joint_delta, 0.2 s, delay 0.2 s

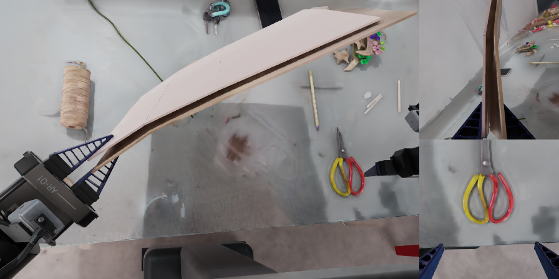R joints -44 -105 49 -135 -92 69 -42, 214 -334 143, 0 0 -100, 0 -100 0, 103. L joints 48 41 29 -128 -29 -54 34, 248 252 278, 68 -73 0, -67 -63 -39, 20. Camera 154 199 700, 23 -20 -95, -4 -98 20

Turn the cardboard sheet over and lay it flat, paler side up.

R500500500500500500500501 L454440489546441432710480
